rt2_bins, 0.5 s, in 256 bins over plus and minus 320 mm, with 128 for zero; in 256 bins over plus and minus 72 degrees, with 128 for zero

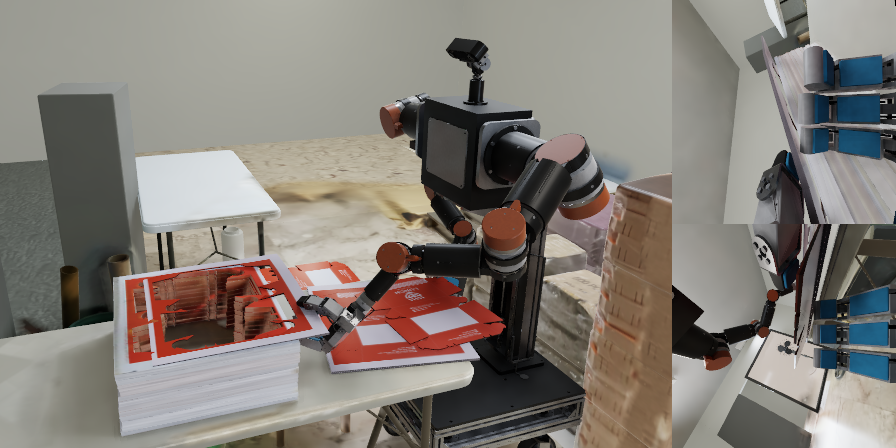R 100 44 9, 27 74 62, 4 -65 76, 36, tips -99 -65 136, -100 -112 136, -74 -128 132, -48 -145 130. L 654 298 148, 62 -62 48, 23 -44 -87, 0, tips -98 68 134, -79 82 107, -49 88 91, -24 102 79. Camera 1035 1614 867, -32 -88 -34, -94 34 0

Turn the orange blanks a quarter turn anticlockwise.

0 128 128 128 128 128 128 189 128 128 128 128 128 128 128 128 128 128 128 128 128 128 128 128 128 128 255 128 128 128 128 128 128 128 128 128 128 128 128
